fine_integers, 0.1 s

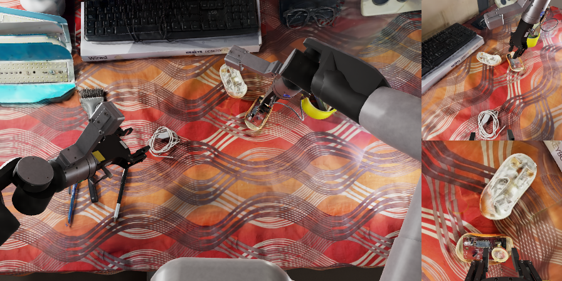R 497 -120 38, 10 14 -99, 83 -56 0, 34. L 364 180 172, 46 -53 -71, -75 -66 1, 48. Camera 126 23 1100, 25 0 -97, -2 -100 0
49652,-12030,3763,-26912,-14384,-2337,3380,36360,18028,17176,24091,-10900,9839,4811

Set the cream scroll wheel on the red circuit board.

49556,-12034,3665,-26913,-14385,-2331,3504,36370,18026,17177,24094,-10899,9841,4839
